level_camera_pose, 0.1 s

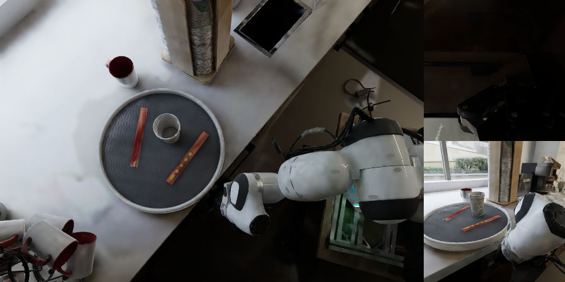R 0 1224 99, -41 84 35, -65 0 -76, 0. Camera 1131, 0 97 24, 100 0 0
R500806275459584535435500424000

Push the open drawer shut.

R500806274459584536435500424000
